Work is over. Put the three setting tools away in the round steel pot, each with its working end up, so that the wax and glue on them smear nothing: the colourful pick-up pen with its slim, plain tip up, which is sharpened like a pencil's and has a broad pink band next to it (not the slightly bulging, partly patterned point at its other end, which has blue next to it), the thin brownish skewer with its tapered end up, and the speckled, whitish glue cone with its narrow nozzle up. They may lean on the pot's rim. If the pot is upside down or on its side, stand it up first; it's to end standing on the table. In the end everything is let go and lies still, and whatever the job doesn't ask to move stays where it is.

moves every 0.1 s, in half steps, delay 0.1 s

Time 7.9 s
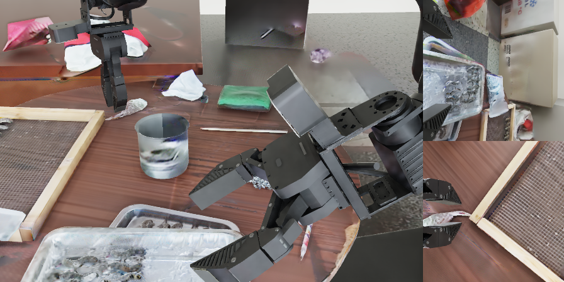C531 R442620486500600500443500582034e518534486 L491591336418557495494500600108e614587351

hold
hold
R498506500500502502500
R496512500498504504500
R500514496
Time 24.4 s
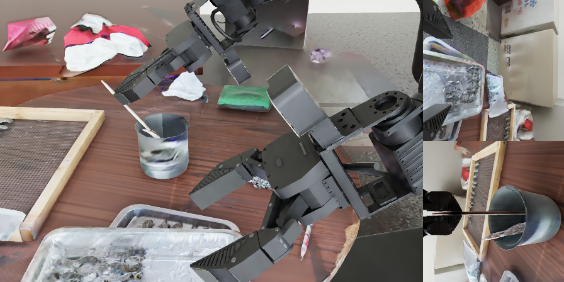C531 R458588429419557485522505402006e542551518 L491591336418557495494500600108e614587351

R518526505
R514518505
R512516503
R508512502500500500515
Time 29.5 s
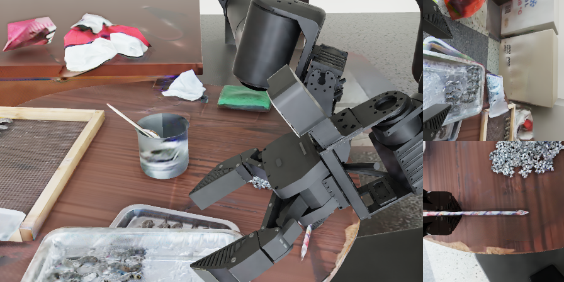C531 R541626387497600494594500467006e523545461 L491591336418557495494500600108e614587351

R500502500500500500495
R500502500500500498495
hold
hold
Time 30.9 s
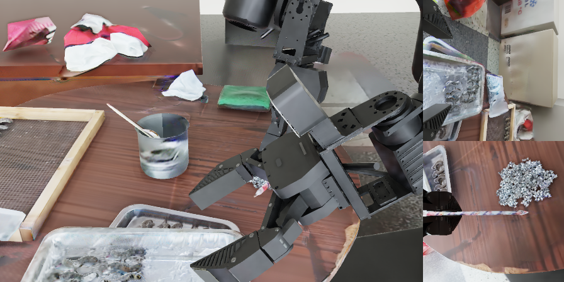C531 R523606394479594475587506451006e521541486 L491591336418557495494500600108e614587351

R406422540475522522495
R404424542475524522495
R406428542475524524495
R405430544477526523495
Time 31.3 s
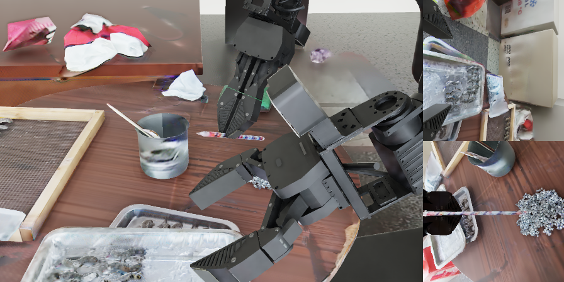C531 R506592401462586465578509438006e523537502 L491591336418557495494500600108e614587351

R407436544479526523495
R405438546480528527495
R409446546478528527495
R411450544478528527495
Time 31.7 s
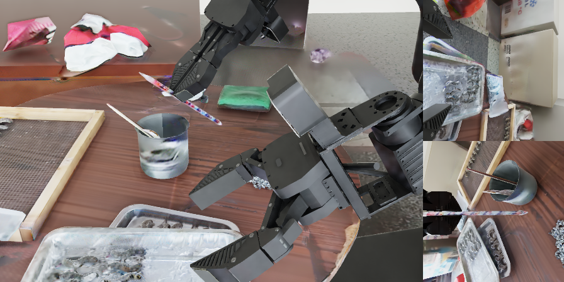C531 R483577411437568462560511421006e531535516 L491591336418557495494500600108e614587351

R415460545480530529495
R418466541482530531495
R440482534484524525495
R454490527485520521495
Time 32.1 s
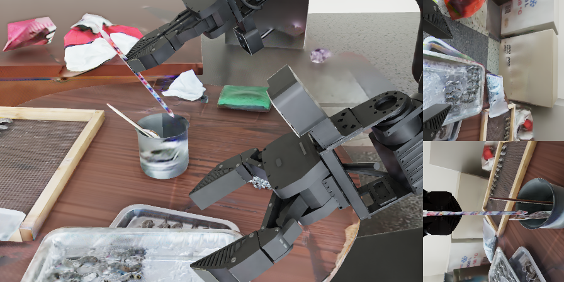C531 R465568419417546469539509409006e537537523 L491591336418557495494500600108e614587351

R473502518491514515495
R489510509495510508495
R500510502
R502508500
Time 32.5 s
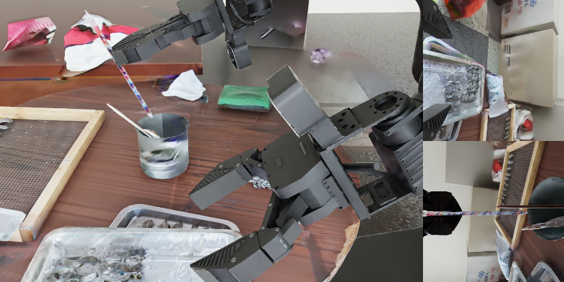C531 R460566422410535474530507405006e540541523 L491591336418557495494500600108e614587351

hold
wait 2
R504510502
R506518504
R516538507
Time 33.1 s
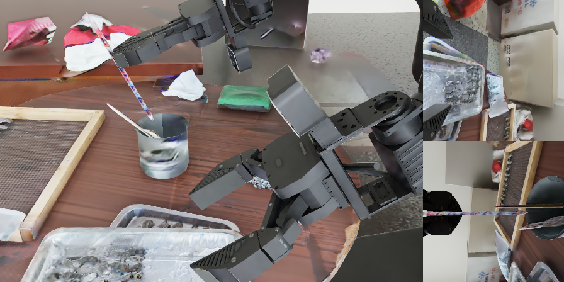C531 R460567422410534475529506405006e540541523 L491591336418557495494500600108e614587351

R523550511
R531560510
R529560510
R527558510
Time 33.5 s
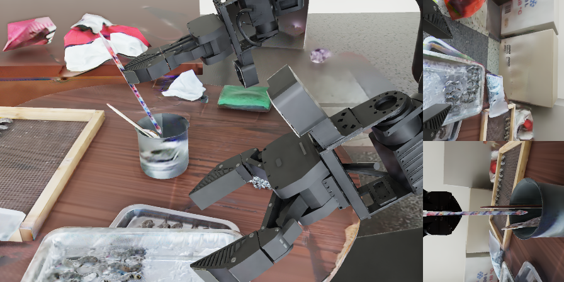C531 R463575424409534475529506404006e543543525 L491591336418557495494500600108e614587351

R523556511
R519548511
R519544511
R515536509
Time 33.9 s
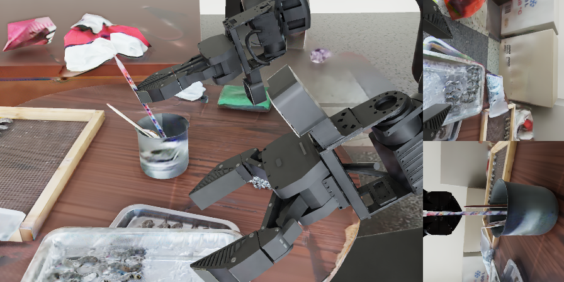C531 R468586426410534474529506405006e547546527 L491591336418557495494500600108e614587351

R512534507
R508526505
R508522505
R506514504500500500515
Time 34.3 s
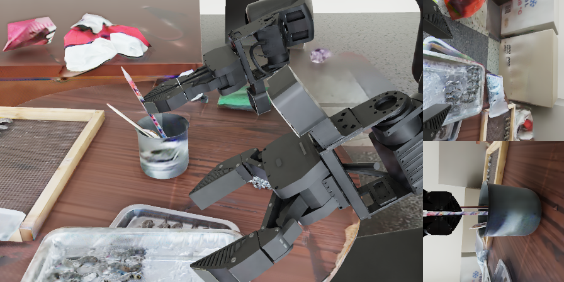C531 R470591427410534475529506405006e549547527 L491591336418557495494500600108e614587351

R504510502502500500515
R502508500502500500512
R502504500500500500505
hold
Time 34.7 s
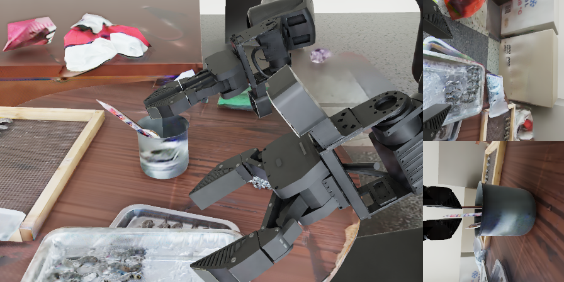C531 R471593427410534475529507405018e550548527 L491591336418557495494500600108e614587351

hold
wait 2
R510492503
R520484505
R545464509
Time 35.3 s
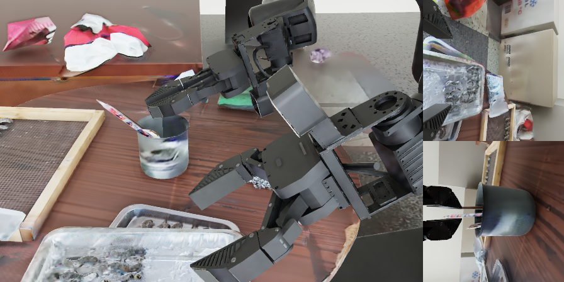C531 R472592428409534475529507404018e550547528 L491591336418557495494500600108e614587351

R563450516
R573446512500498500540
R577448507500498500540
R558462502500498500540
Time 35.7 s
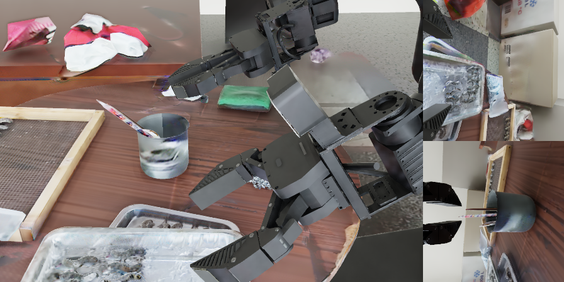C531 R484582431409534475529507404037e553542533 L491591336418557495494500600108e614587351

R538476502500498500540
R518490501500500500540
R508498500500500500539
R502500498500500500525
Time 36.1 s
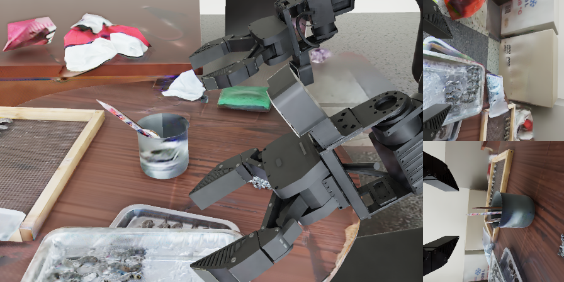C531 R491578431409534475529507405082e554540535 L491591336418557495494500600108e614587351

R502498498500500498513
hold
R500496498
hold
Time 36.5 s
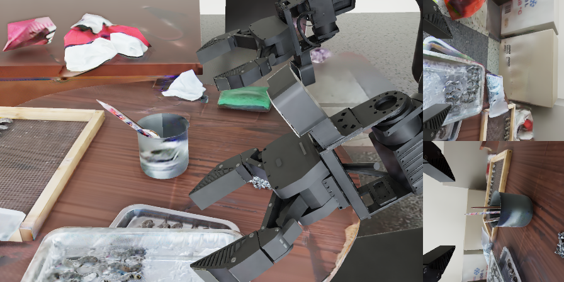C531 R491579431410535475529507405108e554540535 L491591336418557495494500600108e614587351

hold
hold
hold
hold
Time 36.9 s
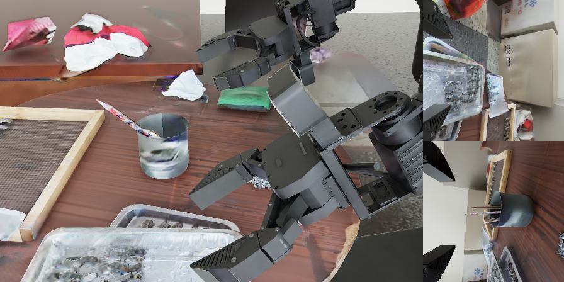C531 R491578431410535475529507405108e554540535 L491591336418557495494500600108e614587351

hold
hold
hold
hold
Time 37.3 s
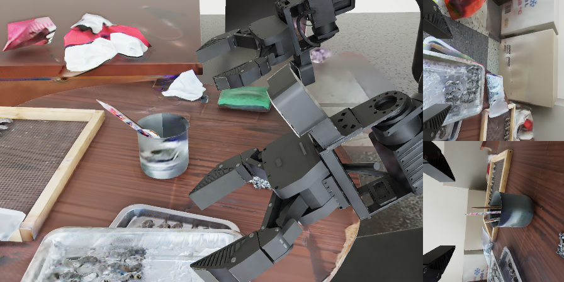C531 R491578431410535475529507405108e554540534 L491591336418557495494500600108e614587351

hold
hold
hold
hold
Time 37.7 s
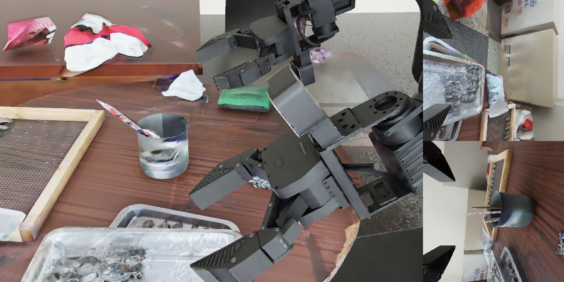C531 R491578431410535475529507405108e554540534 L491591336418557495494500600108e614587351

done
